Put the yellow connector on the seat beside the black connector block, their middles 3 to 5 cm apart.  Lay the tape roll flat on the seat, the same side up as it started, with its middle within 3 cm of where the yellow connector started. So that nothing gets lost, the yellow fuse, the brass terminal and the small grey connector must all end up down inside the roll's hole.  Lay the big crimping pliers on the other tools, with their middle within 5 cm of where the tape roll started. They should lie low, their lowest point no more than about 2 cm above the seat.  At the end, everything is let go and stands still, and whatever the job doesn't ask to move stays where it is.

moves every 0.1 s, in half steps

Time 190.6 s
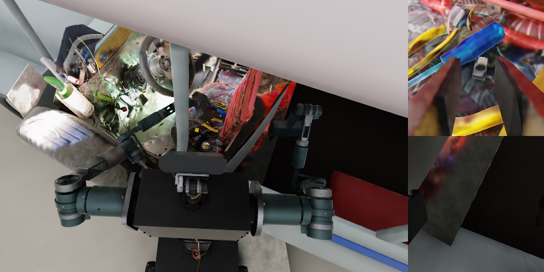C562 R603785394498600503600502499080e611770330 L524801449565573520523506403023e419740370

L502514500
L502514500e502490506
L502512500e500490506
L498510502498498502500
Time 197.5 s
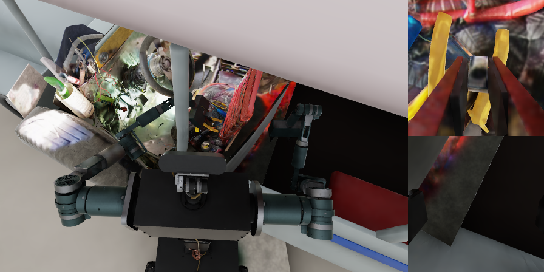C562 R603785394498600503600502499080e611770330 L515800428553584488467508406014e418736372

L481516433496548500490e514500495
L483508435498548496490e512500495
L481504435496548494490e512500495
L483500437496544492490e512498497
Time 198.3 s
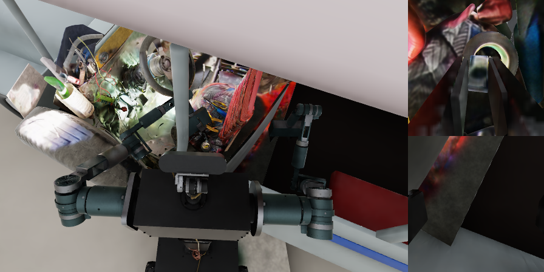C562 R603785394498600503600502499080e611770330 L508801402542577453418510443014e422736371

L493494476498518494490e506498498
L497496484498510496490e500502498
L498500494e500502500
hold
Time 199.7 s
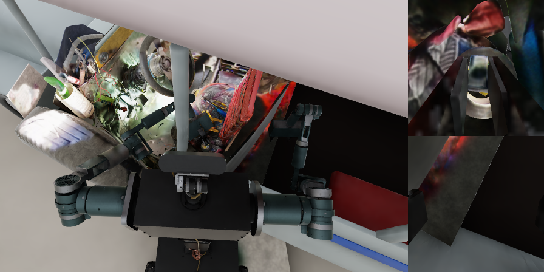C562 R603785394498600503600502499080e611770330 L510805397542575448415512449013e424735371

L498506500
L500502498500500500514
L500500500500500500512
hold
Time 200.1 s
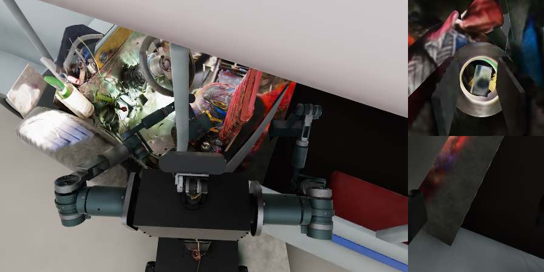C562 R603785394498600503600502499080e611770330 L510806397541575449415512449026e424735371

hold
hold
hold
L494492506
L489482513
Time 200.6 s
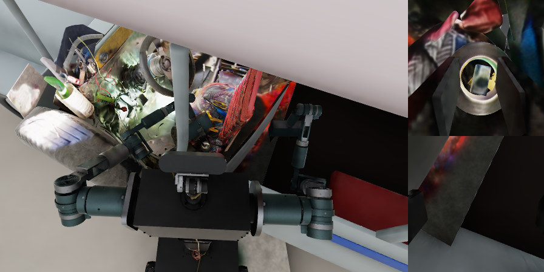C562 R603785394498600503600502499080e611770330 L509805398541575448415511449026e424734372

L489478515
L491484510e487482513
L494482508e485484513
L492478508
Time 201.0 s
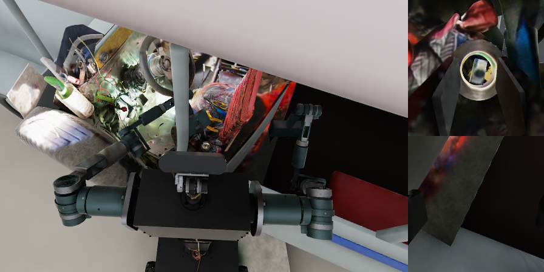C562 R603785394498600503600502499080e611770330 L507801400541575448415511449026e422732374

L496474506
L496472506
L496476506
L498488504
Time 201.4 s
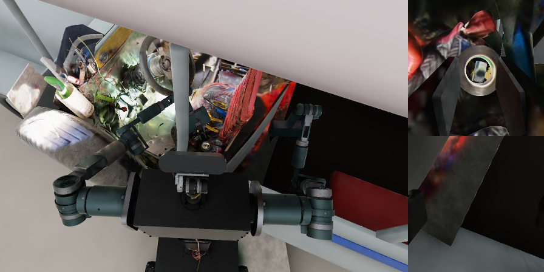C562 R603785394498600503600502499080e611770330 L506796401541575448415511449026e420730375

hold
hold
hold
L498504500502500502500e496506498
L498514502504496508500e498510496
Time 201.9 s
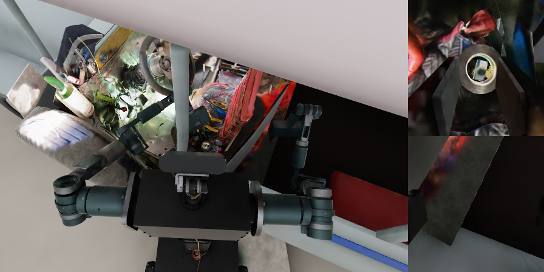C562 R603785394498600503600502499080e611770330 L506796401540577450415511449026e420731374

L500526504509492516500e504516492
L502536508513488519500e507524488
L505540512517484523500e511528483
L509540518521480525500e513530479
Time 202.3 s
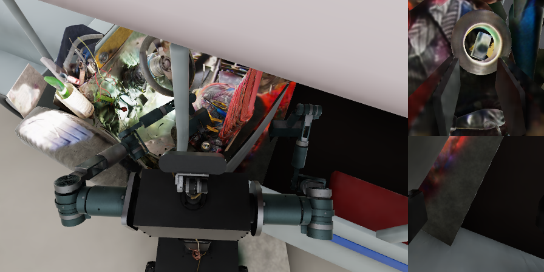C562 R603785394498600503600502499080e611770330 L506804405531588464420503440026e421736372

L515534523525476521500e515534477
L521524527529474517500e513536475
L526514531531470513500e515534473
L532500532530468509500e517534473
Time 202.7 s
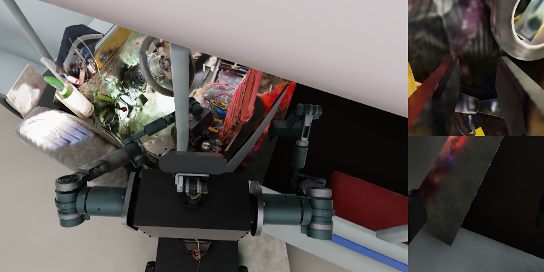C562 R603785394498600503600502499080e611770330 L510808413525596491435509425026e424743367

L534488530528470503500e517530473
L535480528528470499500e515528473
L529476525524472495500e511524477
L527474519520478493500e509520480
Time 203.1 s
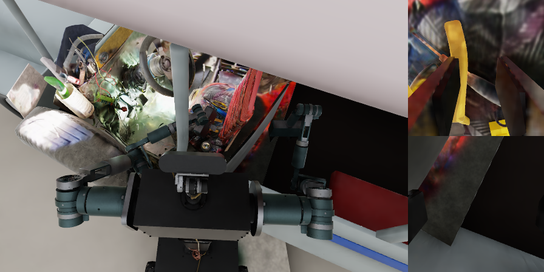C562 R603785394498600503600502499080e611770330 L516804420525596516453526416026e426749362

L519478513514484493500e507514486
L512486505508492496500e504508492
L504496502e502502496
hold
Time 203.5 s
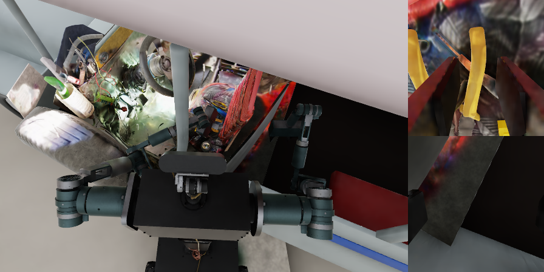C562 R603785394498600503600502499080e611770330 L518801421526594522459532415026e427750360

hold
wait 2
L506510500
L510522500
L506516500
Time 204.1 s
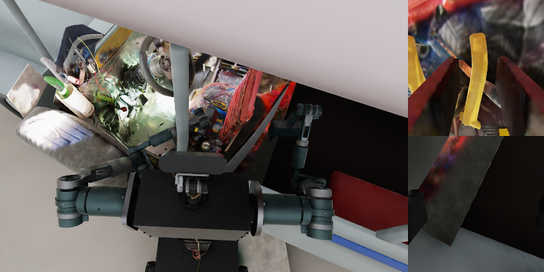C562 R603785394498600503600502499080e611770330 L519803421527594523459532415026e428750359

L504514502
L506518504e498492508
L504522504e498490508
L500512506
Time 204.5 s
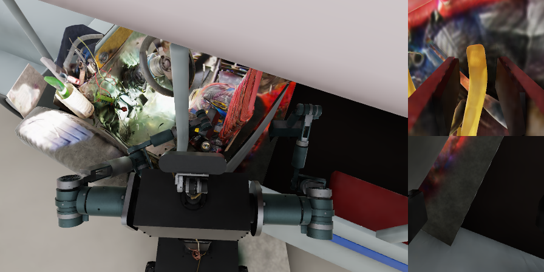C562 R603785394498600503600502499080e611770330 L521807421527594522458532415026e428750360

L502512504
L504512504
L502510502
L502504500
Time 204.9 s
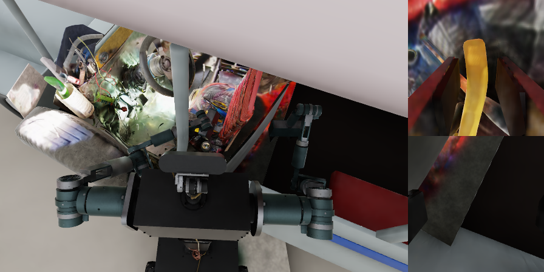C562 R603785394498600503600502499080e611770330 L521809422527594522459532415026e429749360

L500502500
L500502502500500500474
L500502500498500500474
L500500500500500500486
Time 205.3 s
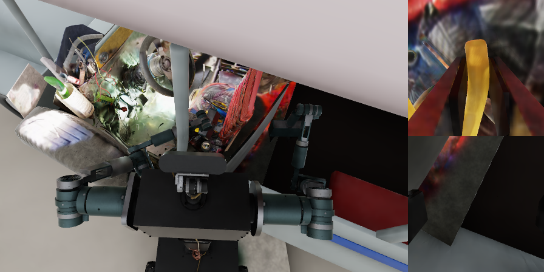C562 R603785394498600503600502499080e611770330 L521809422527594522459532415015e429749360

L500500500500500500486
L500502500500500500486
L500488500
L500476500
L500472500
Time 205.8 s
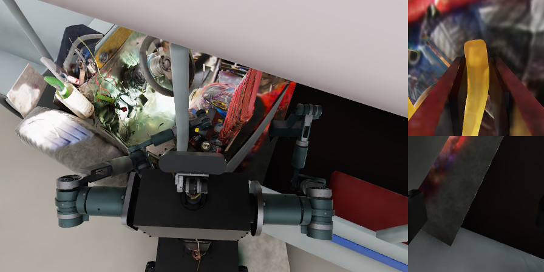C562 R603785394498600503600502499080e611770330 L521807422526594522459531415015e429749360

L500478502
L502482502
L500478500
L500486500
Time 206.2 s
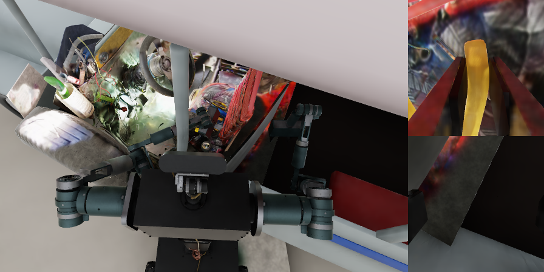C562 R603785394498600503600502499080e611770330 L521803422526594522459532415015e429748361

L502496502
hold
hold
hold
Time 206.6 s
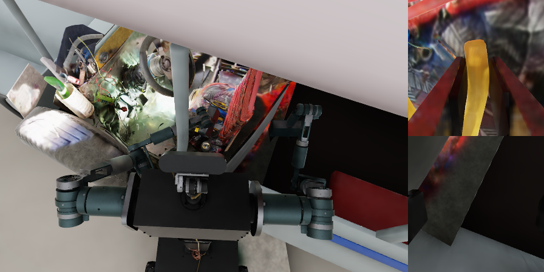C562 R603785394498600503600502499080e611770330 L521803422526594522459532415015e429747362

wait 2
L504500510502504498490e500496504
L514500539510510496490e500486510
L522500571518518491490e501476518
L525496593523522489490e499468522
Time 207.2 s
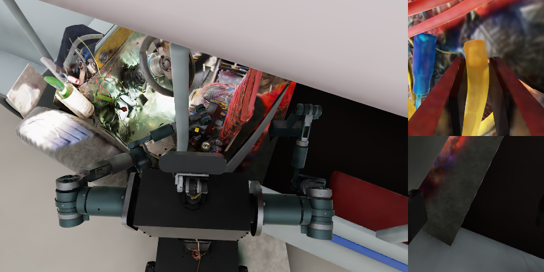C562 R603785394498600503600502499080e611770330 L525802430533591526453540421015e429745363

L519488599526522491490e499466524
L510486586524518493490e499470520
L503488556516510495490e497482512
L497496520506504500490e498494504
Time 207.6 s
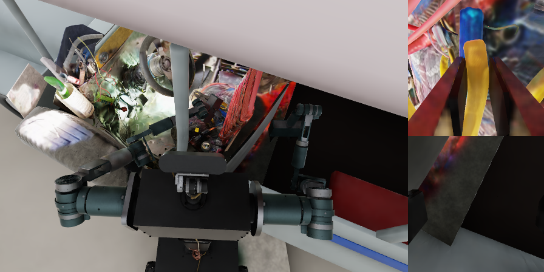C562 R603785394498600503600502499080e611770330 L527800447542584536447554435015e429739367

L500498504
hold
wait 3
L500512500502498500490
L502524500504498498490
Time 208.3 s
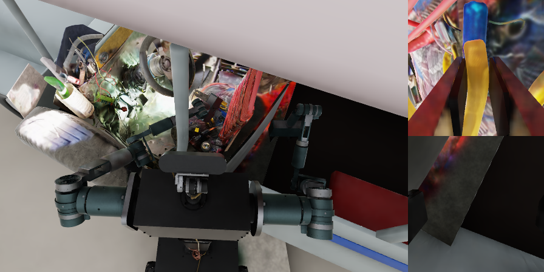C562 R603785394498600503600502499080e611770330 L527801448542583537448556436015e429739367

L502530498
L502530498504500500490
L502528500
L502524498502498500490
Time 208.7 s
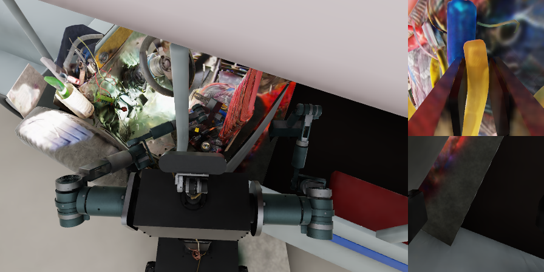C562 R603785394498600503600502499080e611770330 L528807448542581540448558437015e429742365

L500516500
L500514498
L500510498
L500506500
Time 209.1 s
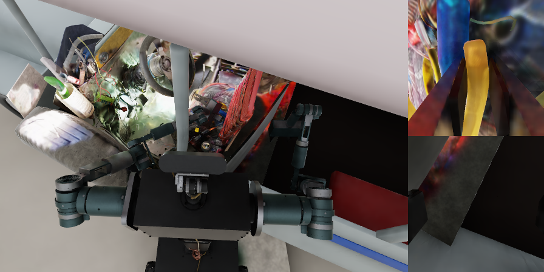C562 R603785394498600503600502499080e611770330 L528809448542581540449558437015e430743365

L500502500500500500514
L500500500500500500510
hold
hold
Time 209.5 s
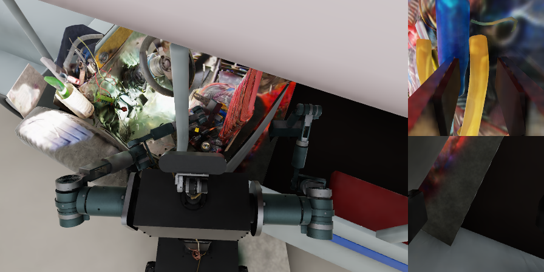C562 R603785394498600503600502499080e611770330 L528809448542581540449558437025e430743365

hold
hold
hold
L496492494
L490482491
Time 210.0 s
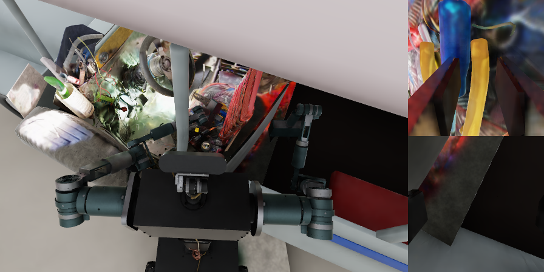C562 R603785394498600503600502499080e611770330 L528808447543581540448558437025e429743365

L489478489
L489478489e484520493
L487478489e486518493
L494488494
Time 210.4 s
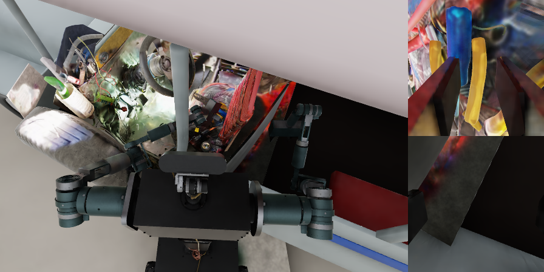C562 R603785394498600503600502499080e611770330 L526803445543581540448558438025e425746364

L498486500500500500540
L500476500500500500540
L500470500500500500534
L500480500500500500515
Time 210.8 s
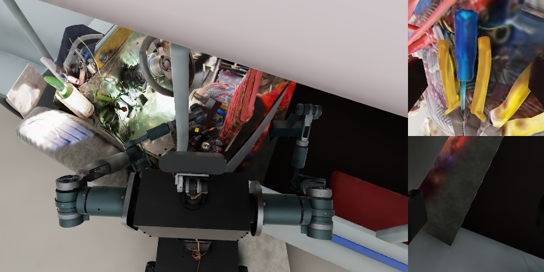C562 R603785394498600503600502499080e611770330 L526799444542581540448558438078e425746365

L500492502
hold
hold
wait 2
L496498496498500502500e500498502
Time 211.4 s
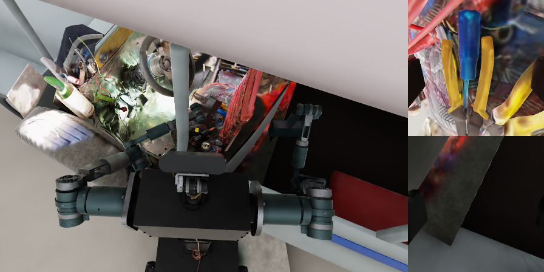C562 R603785394498600503600502499080e611770330 L526798445543581540448558438080e425746365

L485490487490496506500e500492506
L473476475483492511500e504484510
L464462466479490515500e505476514
L460454456477490517500e505472516
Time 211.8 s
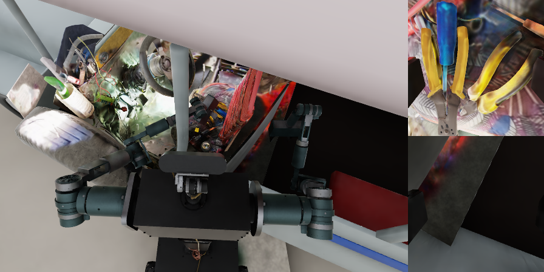C562 R603785394498600503600502499080e611770330 L517794438530590530447542427080e425742367

L455450450477490519500e505472516
L458450452481492519500e507474514
L466458462485496515500e504480510
L481472475490498508500e502486506
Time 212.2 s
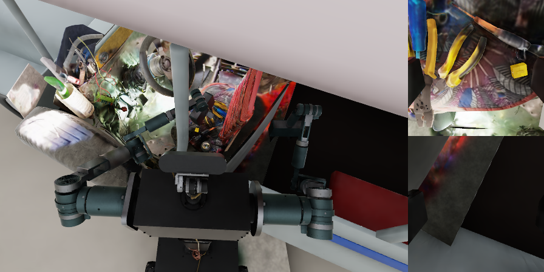C562 R603785394498600503600502499080e611770330 L509785429517597518446525419080e426737370

L494490492e500496502
hold
hold
hold
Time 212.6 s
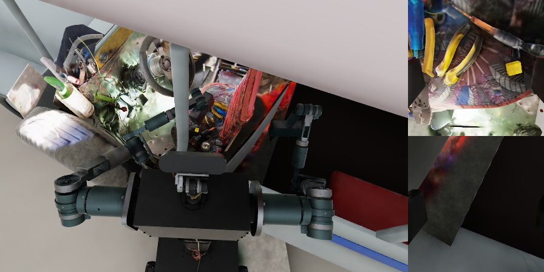C562 R603785394498600503600502499080e611770330 L508784428517597517446524419080e426736370

hold
hold
hold
hold
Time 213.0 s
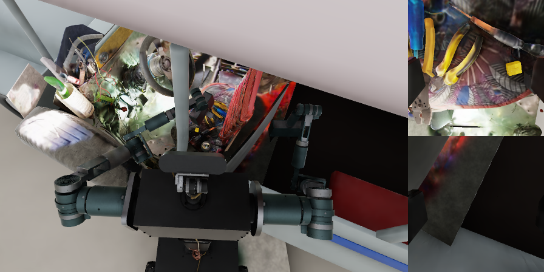C562 R603785394498600503600502499080e611770330 L508784428517597517446524419080e426736370

hold
hold
hold
hold
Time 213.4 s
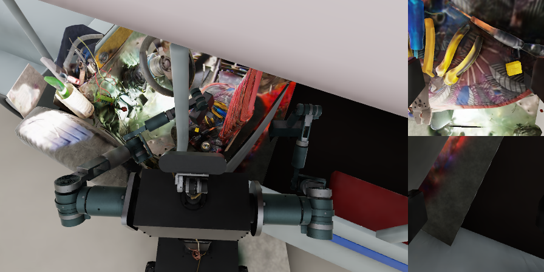C562 R603785394498600503600502499080e611770330 L508784428517597517446524419080e426736370

hold
hold
hold
hold
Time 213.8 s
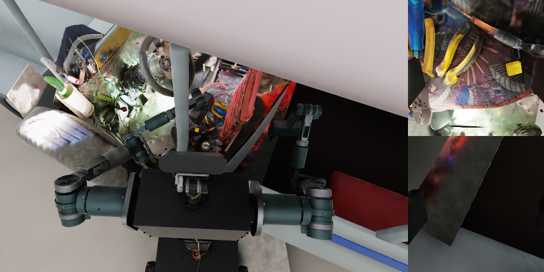C562 R603785394498600503600502499080e611770330 L508784428517597517446524419080e426736370

done
